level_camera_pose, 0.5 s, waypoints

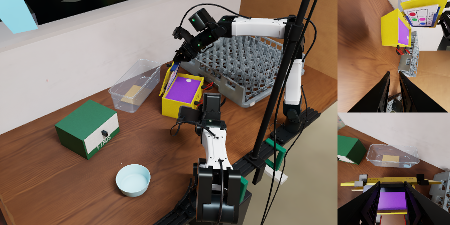R 38 629 1081, -69 68 26, 34 -1 94, 45. L 126 725 816, -2 52 85, 19 -84 52, 17. Camera 881, 0 66 75, 100 0 0
R509657520431568526534499594045 L532681454498552585519416552017

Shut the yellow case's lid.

R527669514435572523533499594042 L532681454498552585518416552018
